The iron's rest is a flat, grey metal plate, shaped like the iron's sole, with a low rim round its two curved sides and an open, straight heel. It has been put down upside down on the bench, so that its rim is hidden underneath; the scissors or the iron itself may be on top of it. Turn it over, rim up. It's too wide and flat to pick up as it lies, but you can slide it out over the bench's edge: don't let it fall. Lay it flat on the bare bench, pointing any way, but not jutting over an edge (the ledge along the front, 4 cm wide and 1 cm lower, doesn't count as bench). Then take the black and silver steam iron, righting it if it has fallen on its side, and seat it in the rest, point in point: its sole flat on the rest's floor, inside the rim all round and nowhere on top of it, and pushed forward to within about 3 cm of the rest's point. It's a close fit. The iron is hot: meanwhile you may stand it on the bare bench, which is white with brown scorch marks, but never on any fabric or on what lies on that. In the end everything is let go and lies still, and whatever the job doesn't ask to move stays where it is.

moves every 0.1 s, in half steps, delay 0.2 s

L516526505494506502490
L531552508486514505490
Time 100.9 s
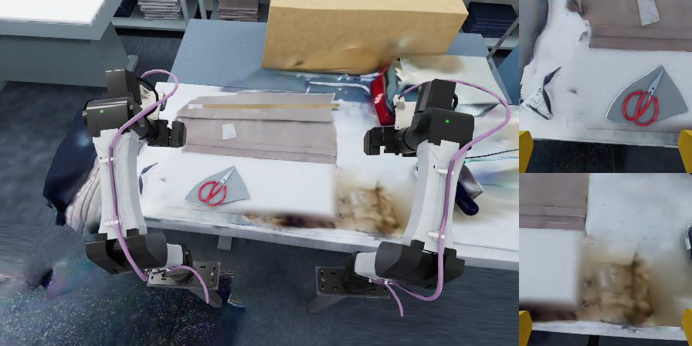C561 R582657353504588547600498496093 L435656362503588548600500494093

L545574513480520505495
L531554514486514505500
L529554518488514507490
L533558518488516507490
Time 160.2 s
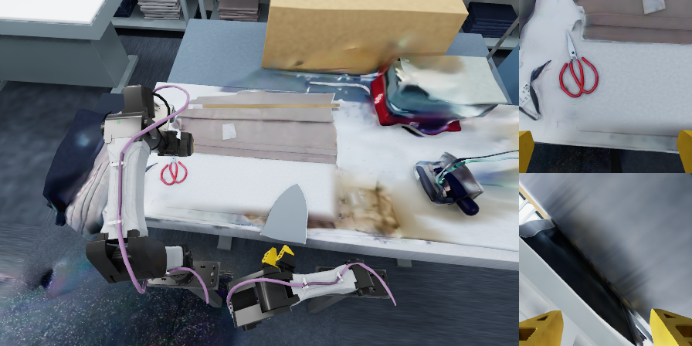C561 R515737310522505597448585507052 L437669362502589545600500495092

R502470500498500430500
R502470500501500448500
R502470500503500456500
R502470500503500460500
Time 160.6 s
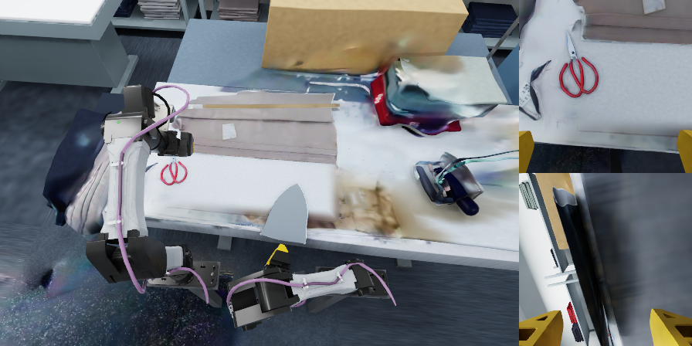C561 R515737310522505598481598499052 L437669362502589545600500495092

R502470500506500466500
R502470500506500472500
R500474500505500478500
R500476500505500482500
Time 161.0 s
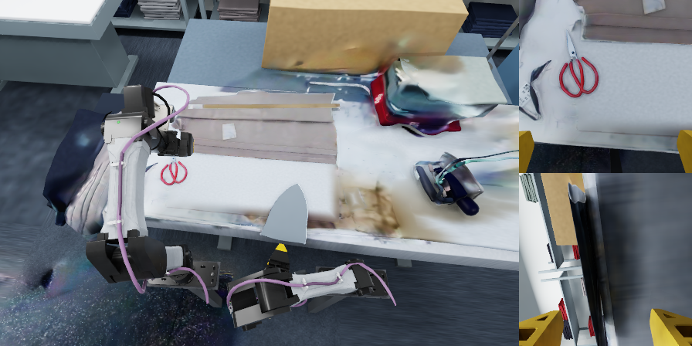C561 R515736310522504598491600498052 L437669362502589545600500495092

R500476500505500484500
R500478500505500486500
R500476500505500486500
R500478500505500486500
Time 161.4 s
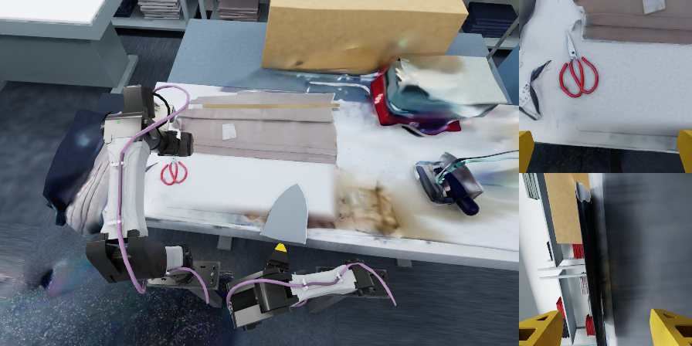C561 R515736310522503598494600498052 L437669362502589545600500495092

R502476500505500486500
R502476500505500486500
R502476500505500486500
R502476500505502486500
R502476500505502484500
R505476514503500484500
R508476528503500484500
R511476539503498484500
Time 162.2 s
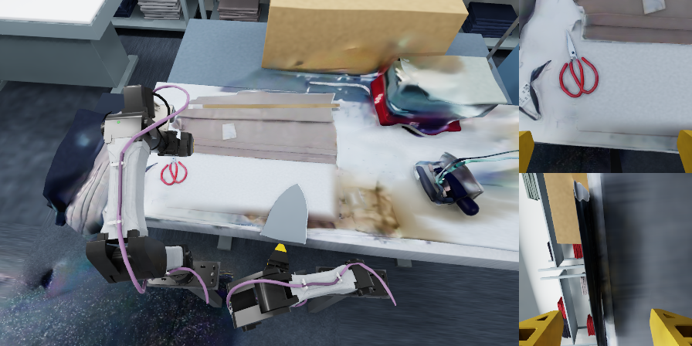C561 R514736310521503598493600498052 L437669362502589545600500495092

R513476549503498484500
R513478549503496486500
R509482548501494492500
R502486532500496494460
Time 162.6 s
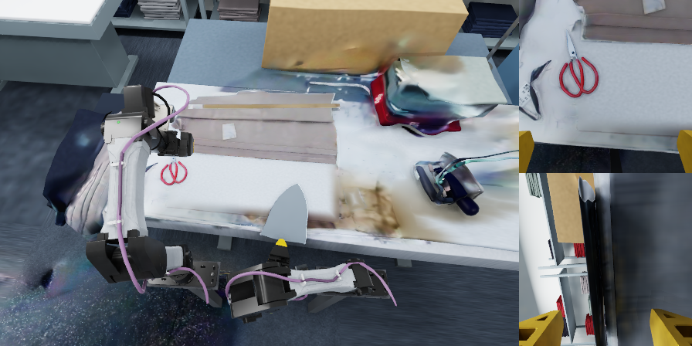C561 R516735315521501598497600500052 L437669362502589545600500495092

R499488520500496498460
R497490510500498500467
R500490506500498502487
R502492506
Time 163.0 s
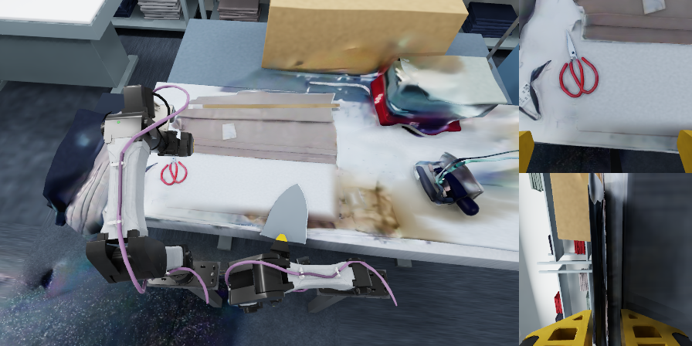C561 R516734319519500598501600500008 L437669362502589545600500495092

R502498506
R502498506
R502500504
R502472506494502504499
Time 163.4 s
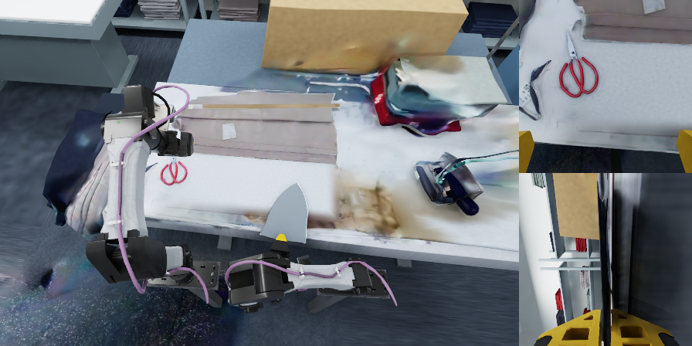C561 R516733319518499598502600501002 L437669362502589545600500495092

R500444504491502509499
R500422504489502511499
R496418504487502511499
R498424504488500507499
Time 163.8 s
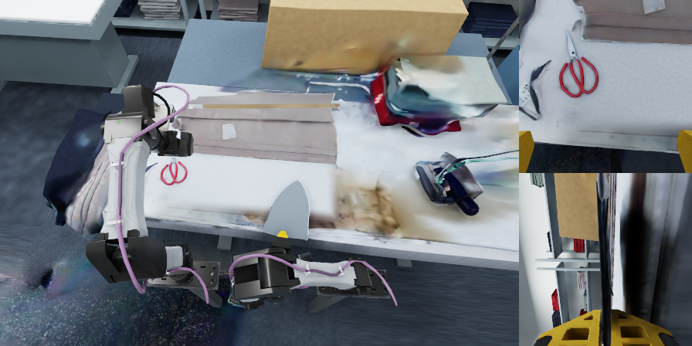C561 R517726320519501598503600498002 L437669362502589545600500495092

R498426504488500505499
R498456502492500503499
R496480500
hold
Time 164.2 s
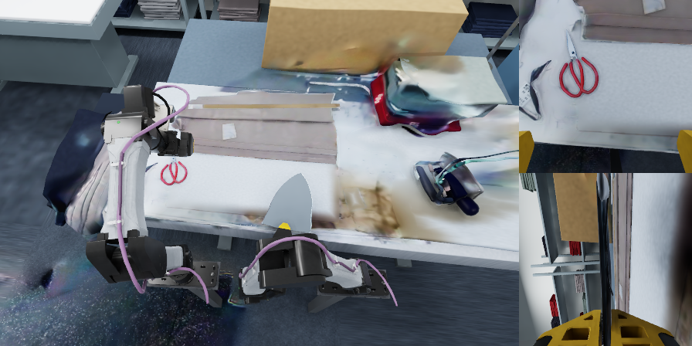C561 R517712321519508598498600492002 L437669362502589545600500495092

R498504500
R498504500
R498504500
R498504500
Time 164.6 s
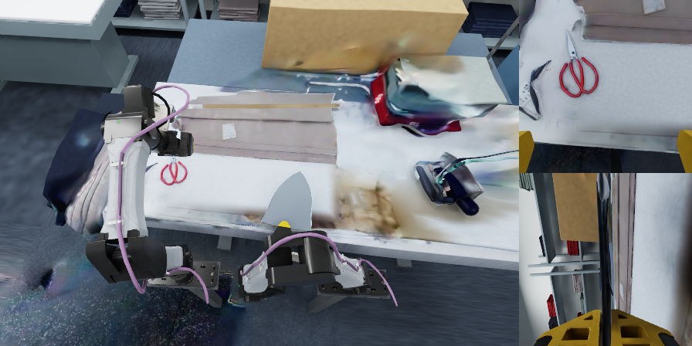C561 R517710321519509598499600491002 L437669362502589545600500495092

R498504500
R498504500
R498504498
R498504498
R498504500
R498504500
R498504500509504546499
R498504500516508591499
R498502500524512627499
R498502500527514647498
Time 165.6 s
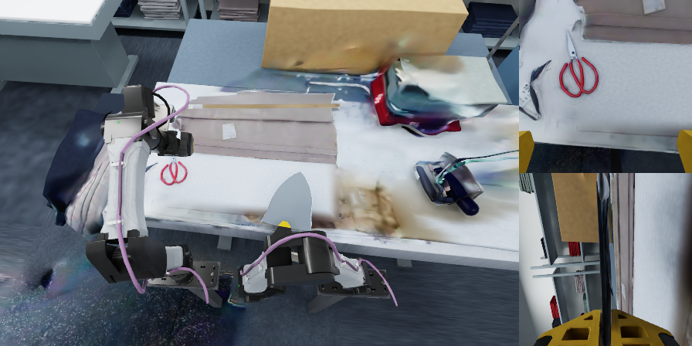C561 R517710321519509598497600491002 L437669362502589545600500495092

R498502500530514656499
R498502500530514662498
R498502500530516664499
R498502500531516666499
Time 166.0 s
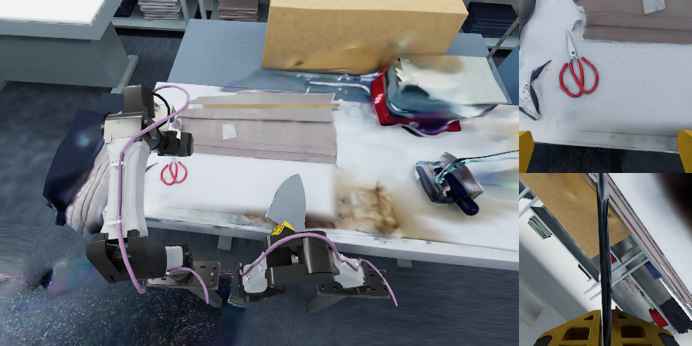C561 R517710321519509598440580504002 L437669362502589545600500495092

R498502500533516666498
R498504500533516668499
R496502500533516670499
R496502500533516668499
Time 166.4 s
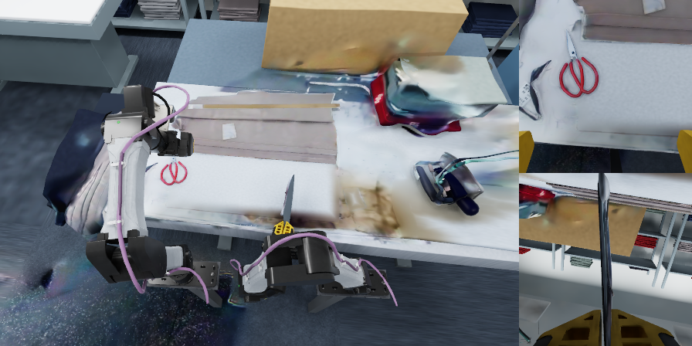C561 R517710321519509598402507519002 L437669362502589545600500495092

R496502500533516668499
R496502500533516668499
R496502500533516668499
R496502500533516668498
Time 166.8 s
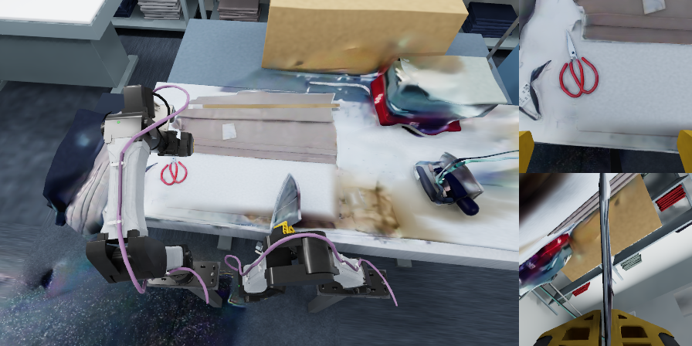C561 R518710321519509598427435521002 L437669362502589545600500495092

R497500508514514627499
R497498514495510584499
R497496522481506555499
R496496524474502540499
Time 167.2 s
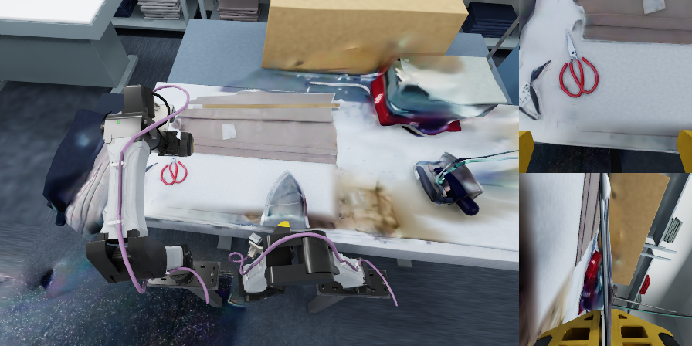C561 R518710322520510597483402514002 L437669362502589545600500495092

R492506531474500526499
R490516535473496516499
R485520545479492513499
R479518551485488515499
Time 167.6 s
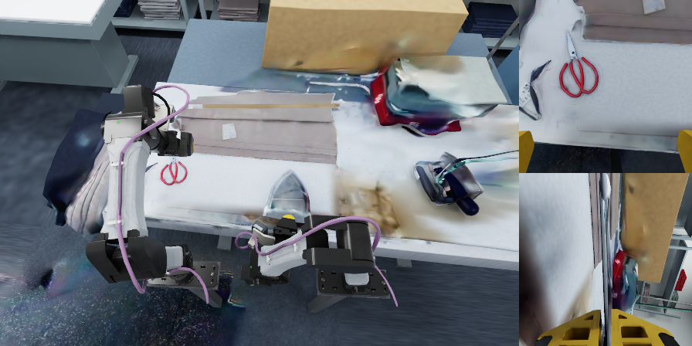C561 R521708326522525594500403526002 L437669362502589545600500495092

R468510540493488516498
R460502539499486520499
R458496539501488522499
R467492542504490524499
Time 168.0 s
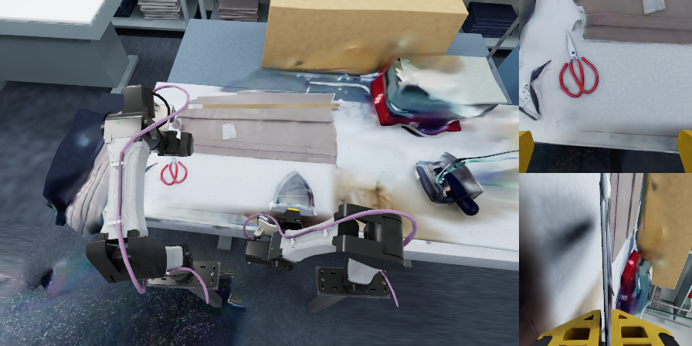C561 R524713333522535591497407536002 L437669362502589545600500495092

R464484538506492526499
R461482524508492526499
R463482514506494526499
R466490508508496528499
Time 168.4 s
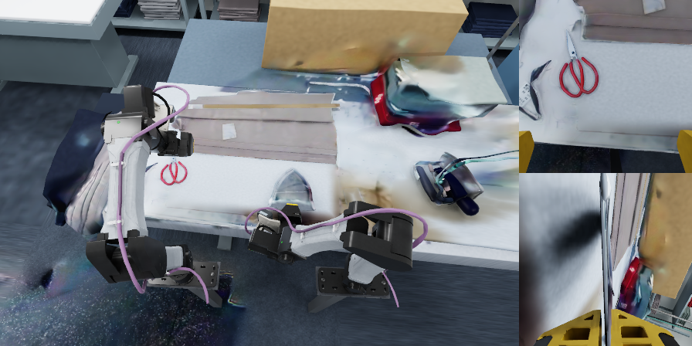C561 R524714338520537591494408539002 L437669362502589545600500495092

R470496508508498528499
R472500506508498528499
R474504506508498526499
R476510506508498524499
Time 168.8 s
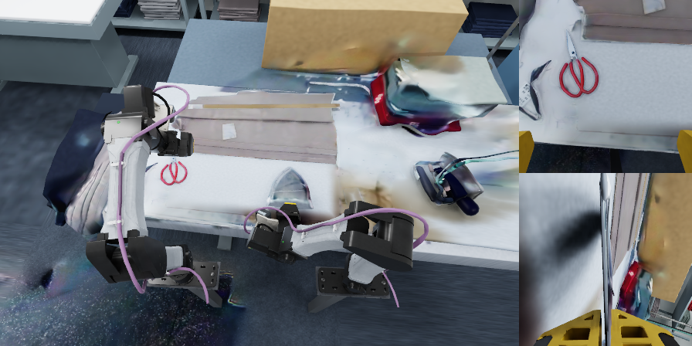C561 R523714338518537591494408538002 L437669362502589545600500495092

R476512506507498522499
R476508504505498522499
R476506504503498520499
R478502501501498520499
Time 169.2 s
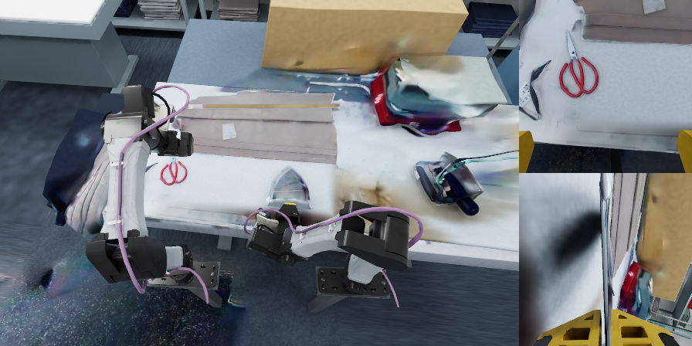C561 R523716339518534592496407536002 L437669362502589545600500495092

R478502501501496520499
R478502501501496520499
R478502501501496520499
R478500501501498520499
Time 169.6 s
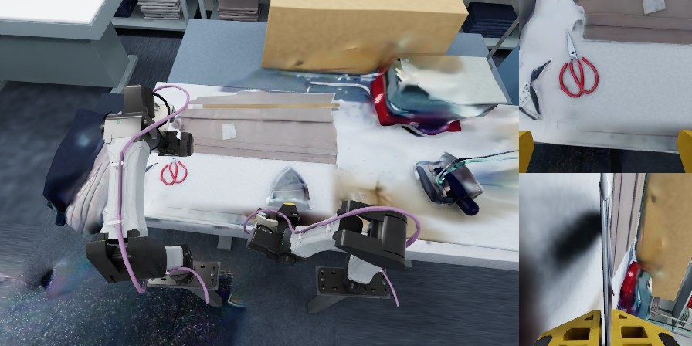C561 R523716339518534592496406535002 L437669362502589545600500495092

R480500501501498518499
R482500501501498514499
R488500501501498512499
R492500501500500506499
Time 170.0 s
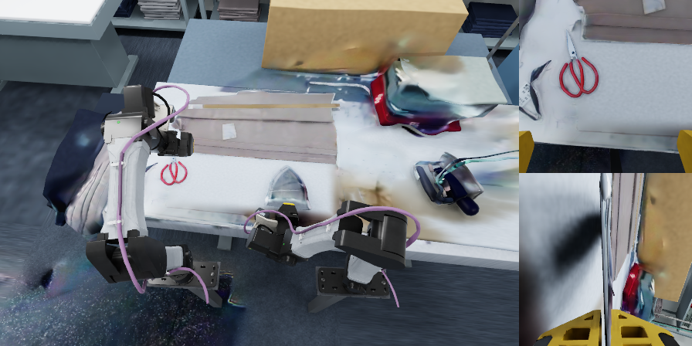C561 R522716339516534593500406534002 L437669362502589545600500495092

R496500500
hold
hold
R498516502486500503514
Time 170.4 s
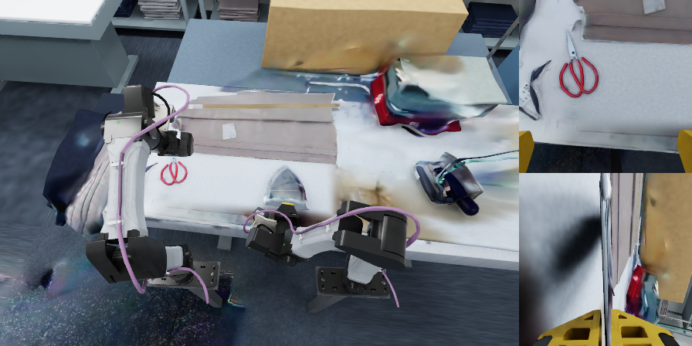C561 R521716339515534593503406534002 L437669362502589545600500495092

R498532502474500504510
R500540504468500504514
R505536510470504504506
R503534512472504502512
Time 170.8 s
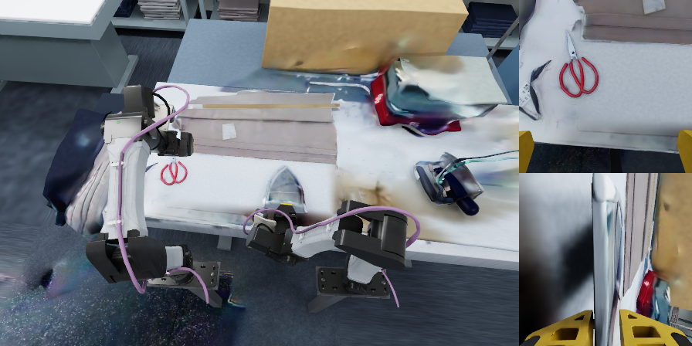C561 R520719338512541591504409540012 L437669362502589545600500495092

R501532512474502502508
R499518510484502499500
R497502510494502498500
R494490500492502499505
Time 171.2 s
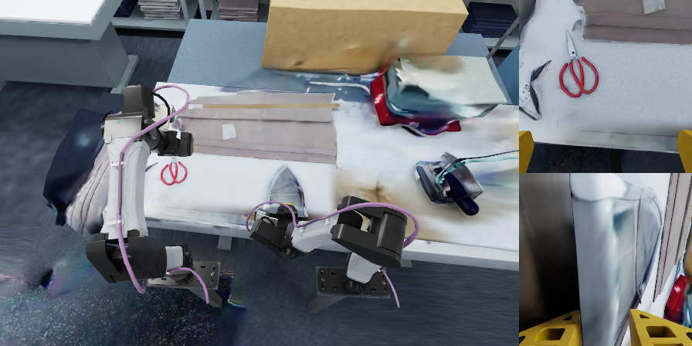C561 R521728339511558581508419558025 L437669362502589545600500495092

R493484490488502499505
R497484480482502499507
R500484472478504501500
R502482468476504502506
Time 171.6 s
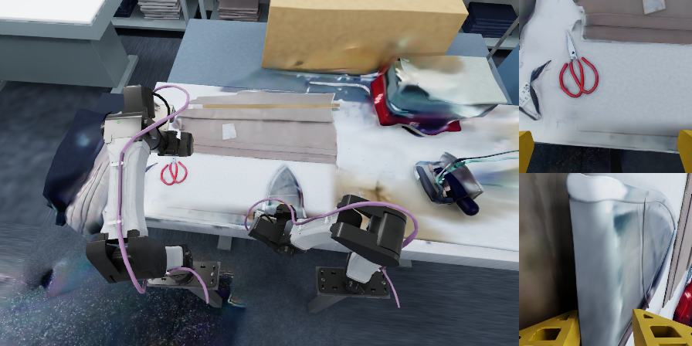C561 R519729338510564576507423563030 L437669362502589545600500495092

R500480466478504501500
R499478478486504503500
R501478488494506502500
R504444498486506503500
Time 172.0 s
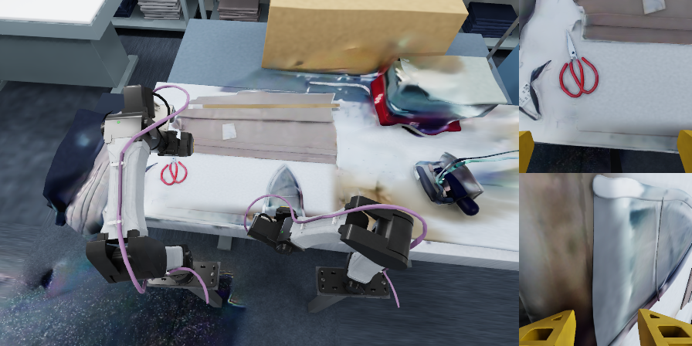C561 R519729334510573568508431572036 L437669362502589545600500495092

R500406504476508508500
R497392516475514516500
R509404521475520518500
R525440514475524512506
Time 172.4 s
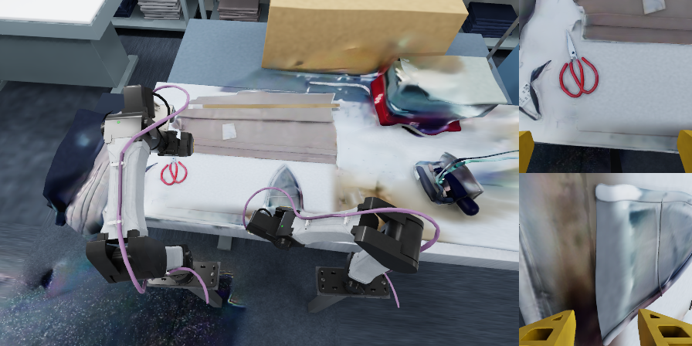C561 R518725331508580560510440579036 L437669362502589545600500495092

R529458512477528511506
R521458519481532519507
R514454527486538527500
R510452531490542531505
